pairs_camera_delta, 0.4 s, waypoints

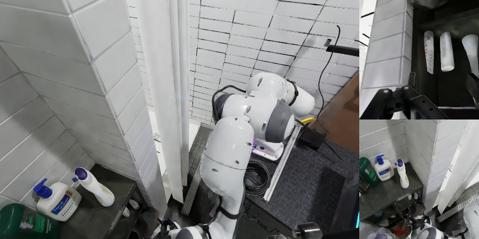R -113 434 699, -51 -1 86, -74 52 -44, 68. Camera 838, 0 -65 -76

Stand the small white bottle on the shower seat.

position x=-137 y=-11 z=+80 rotation rx=+0.2 ry=+0.7 rz=+0.7 grip=-27
